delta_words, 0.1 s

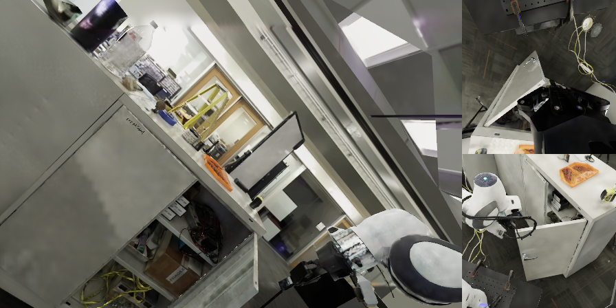R 373 156 451, -16 98 8, -79 -8 -61, 0. Camera 189, 6 6 100, 68 -73 0

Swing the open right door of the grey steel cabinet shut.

R right 25 down 26 away 40 ccw 1 tipright 2 open 1
